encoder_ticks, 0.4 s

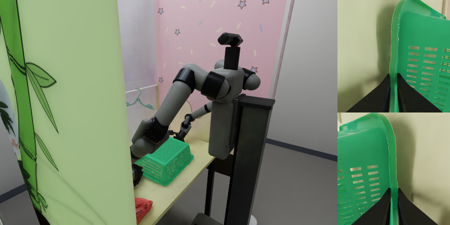R joints -16 36 -37 -66 62 45 -41, 377 -126 19, 9 83 -55, 9 -56 -82, 8. L joints -19 48 -46 -63 74 34 -47, 356 220 20, 23 -80 -55, -1 -57 82, 8. Camera -285 817 703, 56 -75 -34, -80 -60 0
1867,2461,1628,1299,2756,2559,1577,8,1837,2591,1522,1337,2892,2437,1515,8

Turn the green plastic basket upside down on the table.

1863,2474,1628,1295,2757,2562,1570,18,1836,2600,1525,1340,2886,2434,1495,23
